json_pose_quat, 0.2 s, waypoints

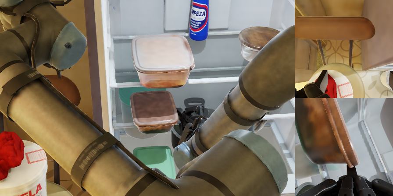R 585 -76 229, 91 42 0, 15 -32 94, 0. L 369 285 512, 47 1 -88, -1 -100 -2, 88. Camera -576 120 1096, 82 -7 -57, -8 -100 0
{"right": {"position": [0.585, -0.076, 0.229], "rotation": [0.268, 0.483, 0.519, 0.653], "gripper": 0.000}, "left": {"position": [0.369, 0.285, 0.512], "rotation": [0.006, -0.970, 0.008, -0.244], "gripper": 0.088}}

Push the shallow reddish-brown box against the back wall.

{"right": {"position": [0.587, -0.046, 0.228], "rotation": [0.243, 0.491, 0.534, 0.645]}}
